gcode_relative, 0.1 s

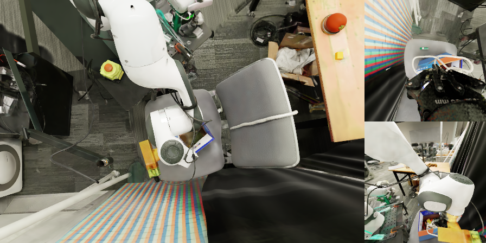R 490 -210 -29, -6 -6 -100, -92 39 3, 6. Camera 508 -150 942, -7 6 -100, 65 76 0

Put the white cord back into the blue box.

G91 G1 X-5.9 Y9.1 Z2.3 A1.4 B1.6 C-1.0 S0.0
